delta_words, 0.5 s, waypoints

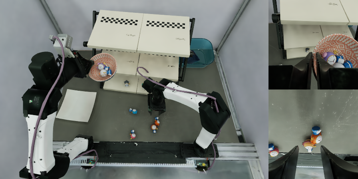R 95 878 340, -4 100 5, 100 5 -1, 43. L -190 493 407, 40 24 89, 90 -27 -33, 7. Camera 958, -3 87 49, 100 3 0

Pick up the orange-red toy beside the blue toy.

R right 7 down 7 near 9 tipnear 3 ccw 1 tipright 3 open 1 L left 23 up 77 away 8 tipaway 3 ccw 16 tipright 2 close 7
